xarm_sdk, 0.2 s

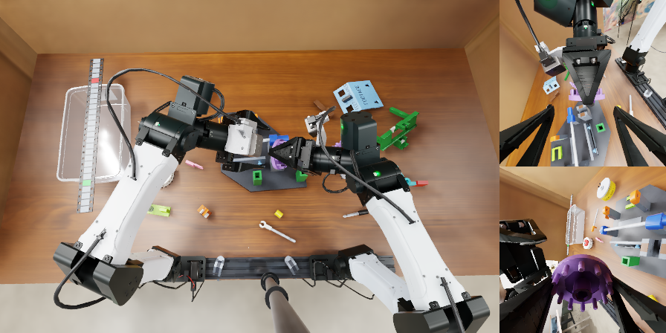R 255 -53 266, 25 86 -44, 10 -48 -87, 72. L 262 -6 305, -2 -87 -50, -95 18 -27, 84. Camera 29 18 894, 30 0 -95, -1 -100 -1
right.set_servo_cartesian([255.4, -53.3, 265.7, -117.0, -12.0, -10.0])
right.set_gripper_position(619)
left.set_servo_cartesian([262.4, -6.0, 305.0, -151.1, -55.3, -124.9])
left.set_gripper_position(725)

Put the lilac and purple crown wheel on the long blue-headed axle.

right.set_servo_cartesian([255.2, -53.1, 265.8, -117.0, -12.0, -10.0])
right.set_gripper_position(264)
left.set_servo_cartesian([263.4, -25.1, 283.4, -157.0, -55.7, -118.6])
left.set_gripper_position(728)
